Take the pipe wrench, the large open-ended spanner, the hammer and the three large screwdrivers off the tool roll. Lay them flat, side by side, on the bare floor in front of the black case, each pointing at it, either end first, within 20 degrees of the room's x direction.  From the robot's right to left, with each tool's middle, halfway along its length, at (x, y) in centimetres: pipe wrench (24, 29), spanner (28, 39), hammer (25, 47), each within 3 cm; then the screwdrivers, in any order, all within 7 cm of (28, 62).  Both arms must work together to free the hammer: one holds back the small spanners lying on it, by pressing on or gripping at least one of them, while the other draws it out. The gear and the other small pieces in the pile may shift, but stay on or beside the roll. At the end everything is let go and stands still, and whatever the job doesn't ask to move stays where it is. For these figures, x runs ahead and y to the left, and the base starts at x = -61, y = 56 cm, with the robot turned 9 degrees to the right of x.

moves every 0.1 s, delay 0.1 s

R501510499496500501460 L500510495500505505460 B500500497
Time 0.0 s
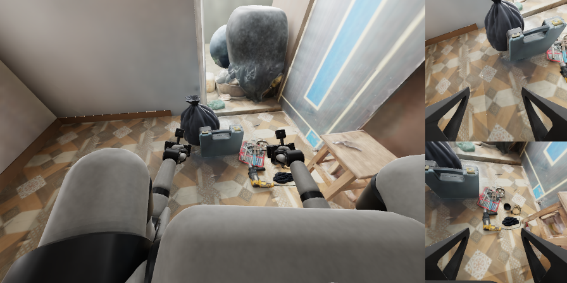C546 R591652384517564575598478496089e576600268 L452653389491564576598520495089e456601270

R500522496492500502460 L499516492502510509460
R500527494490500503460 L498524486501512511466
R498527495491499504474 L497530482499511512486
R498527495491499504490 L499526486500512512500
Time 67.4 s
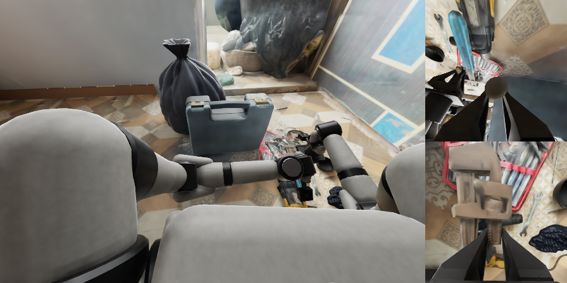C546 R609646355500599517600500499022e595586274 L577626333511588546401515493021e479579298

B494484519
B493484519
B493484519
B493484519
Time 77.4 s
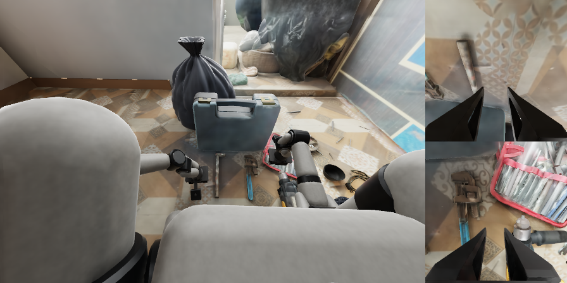C546 R582653359500597523599503490031e573598274 L482660340510597520401511499040e426554286

R538498492502505499500 L465493505500498500500
R537498493502505500500 L464493505
R538498494503504499500 L463492507501497501500
R538499495504504498500 L460493507501497502500
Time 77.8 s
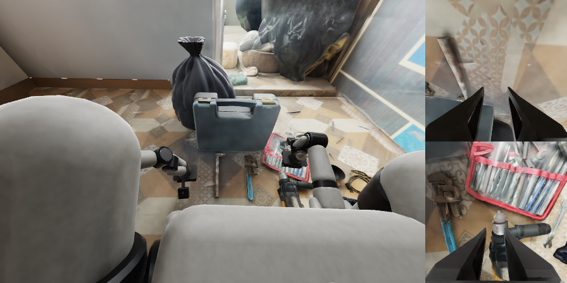C546 R597652355502597524599502483031e580598270 L469657340510598520401511497040e422549283

R538501495503505498500 L461494506501497501500
R538502494503505499500 L462493506
R538502495503504499500 L461493506501498501500
R540504492502504498500 L460493507501498502500
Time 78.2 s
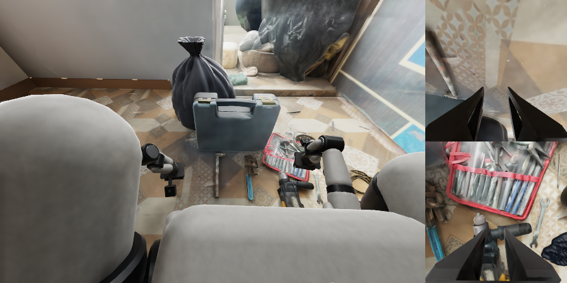C546 R611651353506596529597501478031e585596267 L455654341509598519401510494040e419544281

R539505492502505498500 L461493507501498502500
R539504493503505498500 L462493506501498502500
R537503493503504499500 L464493505
R535509490502504499500 L471494505502498501500
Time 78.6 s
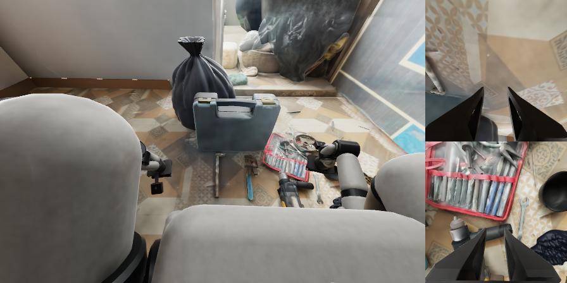C546 R627653349510594532596500471031e591594264 L440652342506598519401508491040e417541279

R535514488502503499500 L478496505
R532516486501503499500e515494491 L483497504
R522509490 L488498504
R517510493 L493499503
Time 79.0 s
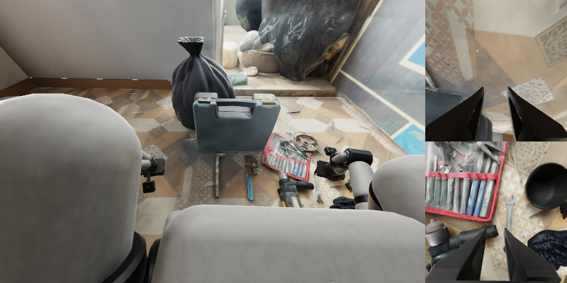C546 R635659344510594532595501468031e595593261 L435651343506598520401508490040e417539278

R514514495 L497500504
R514515493 L497500504
R510512495 L497500504
R509509497 L498500502
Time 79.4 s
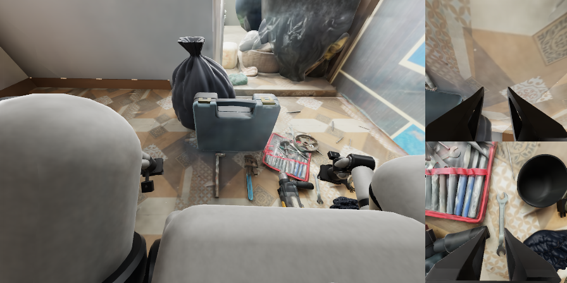C546 R638663343511594533595501467031e596592261 L435650343505598521401508490040e417539278

R507508499
R505508501
R505507503
R504505505
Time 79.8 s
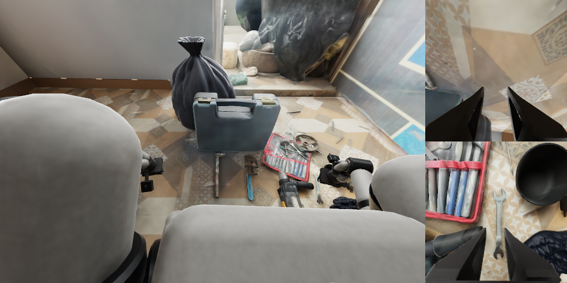C546 R640667342511594532595500467031e596592261 L434650344505598521401508490040e417539278

R504505505
R503506504
R501504503
R500502502
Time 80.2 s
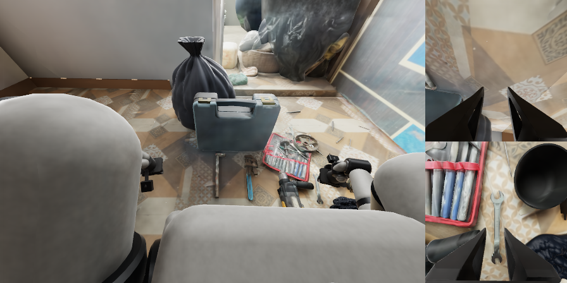C546 R641669343512594532594499467031e596591263 L434650344505598521401508490040e417539278

R501500502
R501501501
R501500502
hold
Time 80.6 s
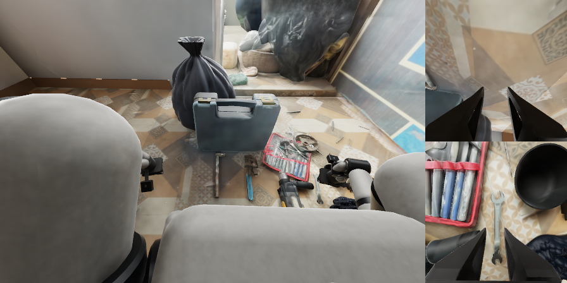C546 R641668343512594532595499468031e596591263 L434650344505598521401508490040e417539278

hold
hold
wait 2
R502507500
R503513501
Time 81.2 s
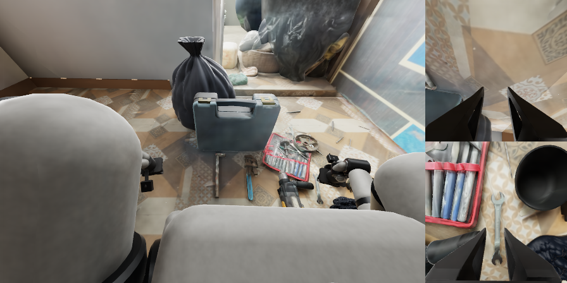C546 R642669343512594533595499468031e596591264 L434650344505598521401508490040e417539278

R502516501
R502514503500501500500
R502512505
R501511506
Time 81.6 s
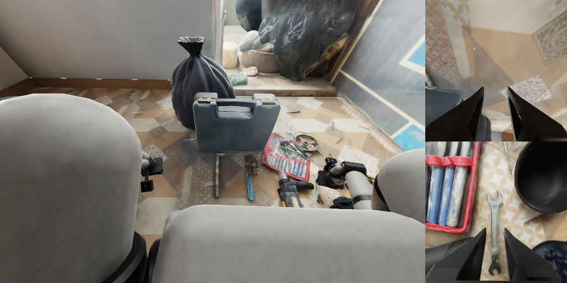C546 R643675343513594532594499466031e595589268 L434650344505598521401508490040e417539278

R499510505
R500508504
R499507503
R499505502
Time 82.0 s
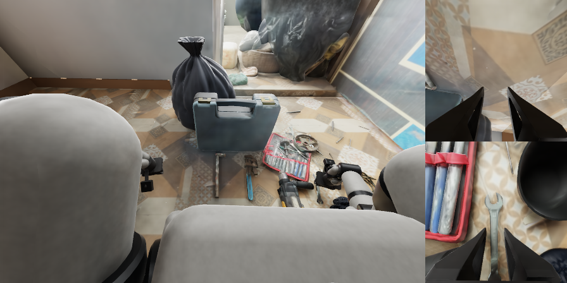C546 R643679345513594532594499466031e594587273 L434650344505598521401508490040e417539278

R499503502500500501469
R499502501500500500469
R500502499500500500484
R500501500500500500488
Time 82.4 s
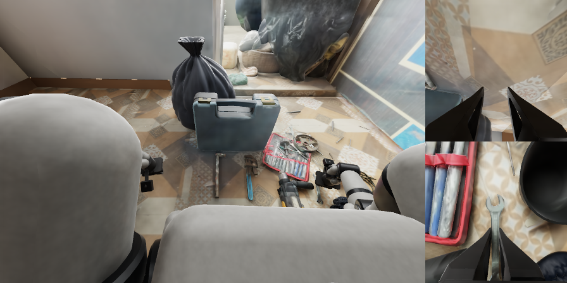C546 R643679345512594532594500466013e594587274 L434650344505598521401508490040e417539278

R500501499500500500488
R500501499500500500488
R500493499
R500486498
R501478499
R507474499499500498490
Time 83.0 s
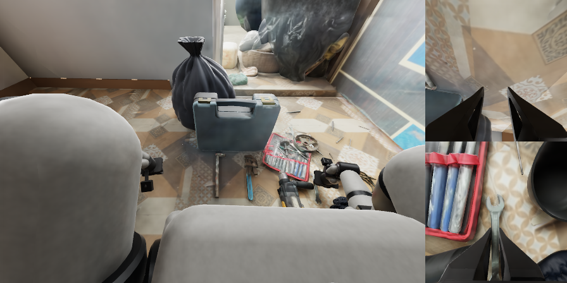C546 R640676345509594532595502467013e595588271 L434650344505598521401508490040e417539278

R503467504499498498490
R498464506498497499490
R499469505498498499490
R501476504498498499490
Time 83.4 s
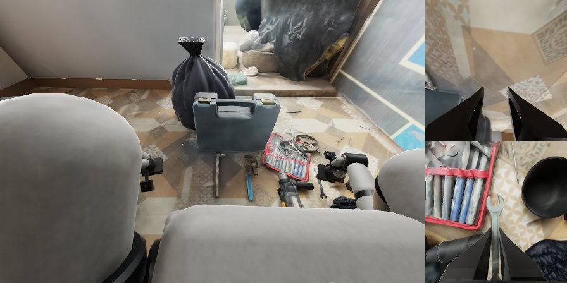C546 R639664347509595531596501471013e597588267 L434650344505598521401508490040e417539278

R502487502
R503493502
R501497501
R501498500
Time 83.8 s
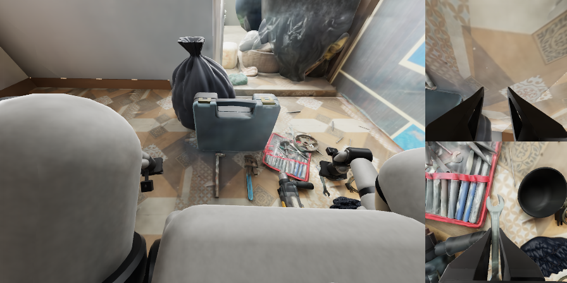C546 R639661348509595530596500472013e598587267 L434650344505598521401508490040e417539278

R501497500
R501498500
R501498500
hold
hold
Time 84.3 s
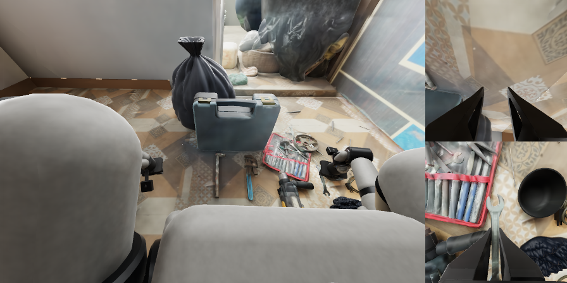C546 R639660348509595530596500472013e599587268 L434650344505598521401508490040e417539278

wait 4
B504499504
B509499507
B513498510
B517498511
B518498511
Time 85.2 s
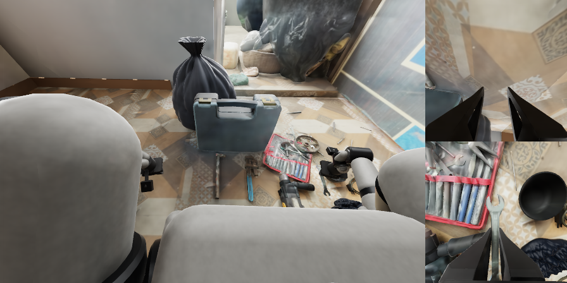C546 R639660348509595529596500472013e599587267 L434650344505598521401508490040e417539278

B519498511
B519499511
B519499512
B519499512
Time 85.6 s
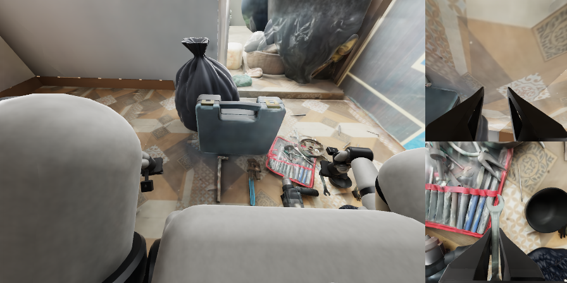C546 R639660348509595529596500472013e599587267 L434650344505598521401508490040e417539278

B518499512
B518499511
B514499508
B509499504
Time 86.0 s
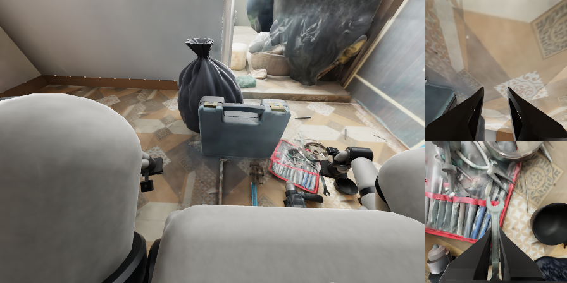C546 R639660348509595529596500472013e599587266 L434650344505598521401508490040e417539278

hold
hold
hold
hold
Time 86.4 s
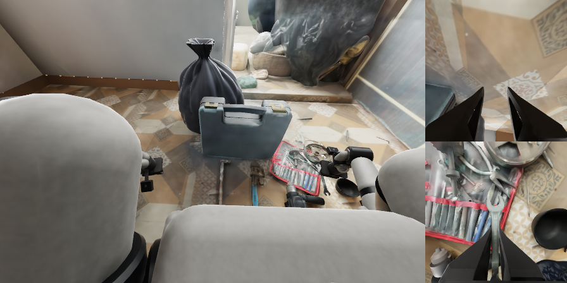C546 R639660348509595530596500472013e599587267 L434650344505598521401508490040e417539278

R489500500499499501490
R478498501498497501490
R468496502498495501490
R462498502498494501490
R461499501497493501490
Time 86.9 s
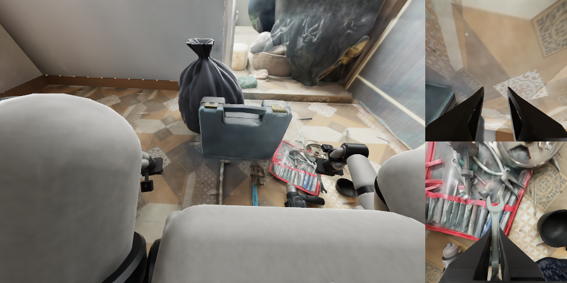C546 R630657350508596528597499478013e597589266 L434650344505598521401508490040e417539278

R476502499497496501490
R476499501498497501490
R470497501498496501490
R461496504498494502490
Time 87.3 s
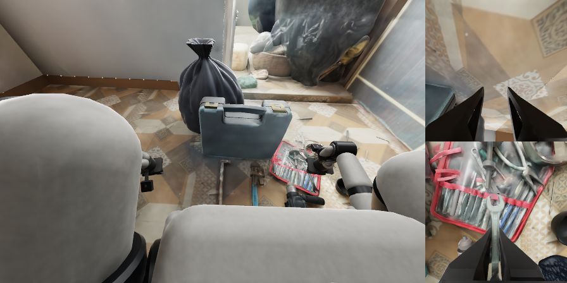C546 R619656350505597525599499484013e595591266 L434650344505598521401508490040e417539278

R473499501498496501490
R475501500499497501490
R469500502499497501490
R460500503499496501490
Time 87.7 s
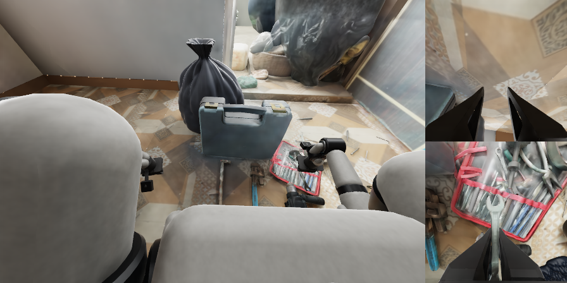C546 R607655351503597523599500489013e591593267 L434650344505598521401508490040e417539278

R471501502
R475501503e489506502
R472503502500499500490e484508502
R459505503500498503490
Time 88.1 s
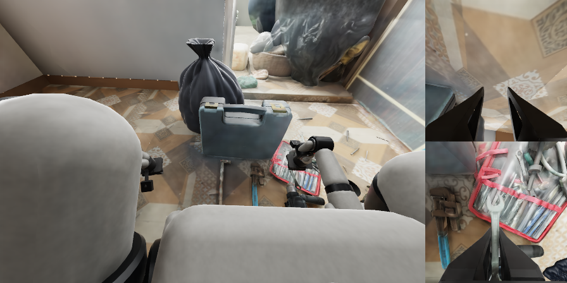C546 R596655353503597523600499492013e585596268 L434650344505598521401508490040e417539278

R470504501
R473504501
R471504502501500500490
R462505504
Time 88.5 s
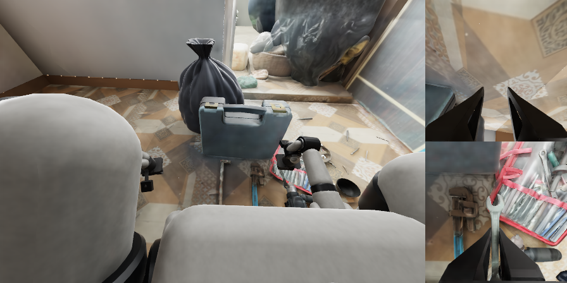C546 R583656355500597524600502493013e578599269 L434650344505598521401508490040e417539278

R472504502
R475504502501499501490
R470504503
R462505504e465507501
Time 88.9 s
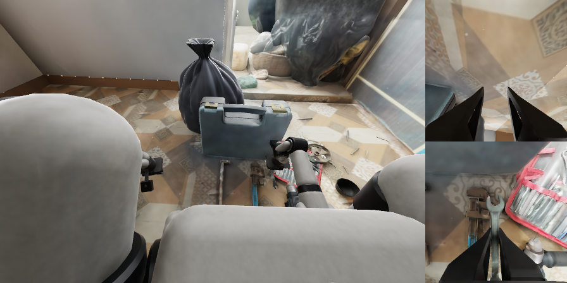C546 R572657355499597524600502495013e569601270 L434650344505598521401508490040e417539278

R471504504502500501490e471506500
R469503503502500503490
R466504503501499502490
R460505505501499502490
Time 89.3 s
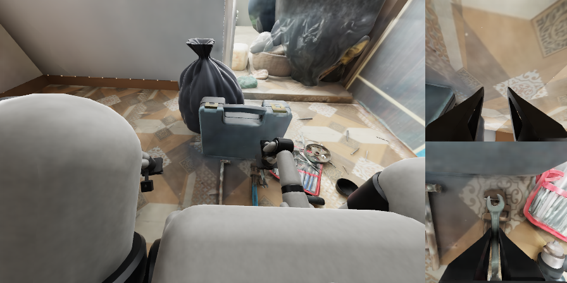C546 R559658357498596527600504495013e560603270 L434650344505598521401508490040e417539278

R474505503
R478510502502500501490e477502497
R474517501503500500490e473502495
R464518499502499504490
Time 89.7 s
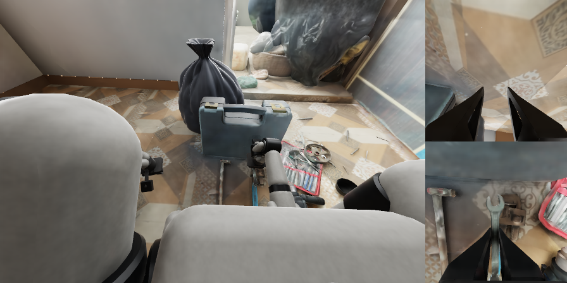C546 R550661360498595530600503495013e552603270 L434650344505598521401508490040e417539278

R469522500502500503490
R476527502503500501490
R483522500502500500490
R487522498501500500490e485500498
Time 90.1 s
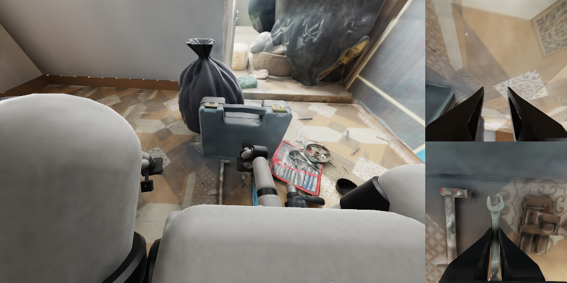C546 R539670360494594533600507496013e545603269 L434650344505598521401508490040e417539278

R492523501e485499500
R490522500
R495519499
R498514500
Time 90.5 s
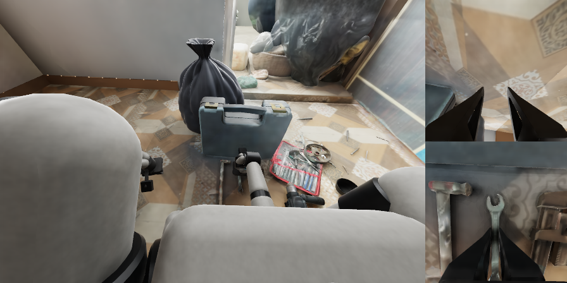C546 R538678360496594534600506495013e542603270 L434650344505598521401508490040e417539278

R498508502
R498503503501499501518
R498503501501499501518e495500499
R498503500501499501515e494500498
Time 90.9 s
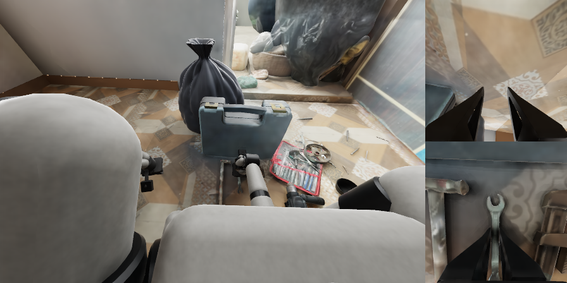C546 R538679361496594535600505496027e542602270 L434650344505598521401508490040e417539278

R497503499
R496503498
R496503498
R497503498
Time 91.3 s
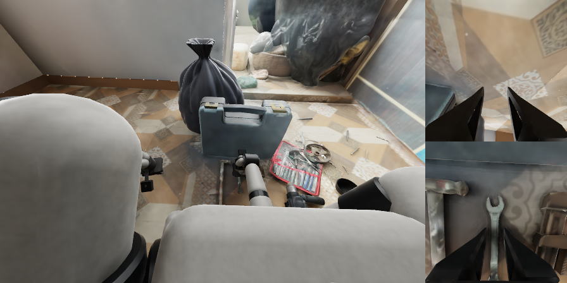C546 R538679361496594535600506496029e541602270 L434650344505598521401508490040e417539278

R498495499
R498487499
R500477500497500499500
R500471502495500499500
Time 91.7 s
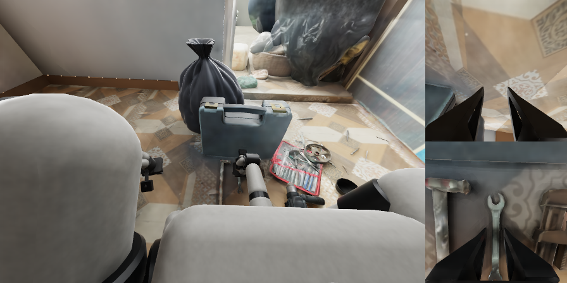C546 R537676359494594532600507496029e540602270 L434650344505598521401508490040e417539278

R502466505494500498500
R502463507493499498500
R502469506495499497500
R503475506497500497500
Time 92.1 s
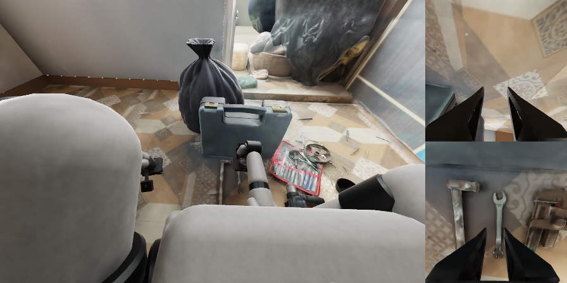C546 R536663360494597523600507496029e540600274 L434650344505598521401508490040e417539278

R503487503498500498500
R504495502
R503498501
R503499500
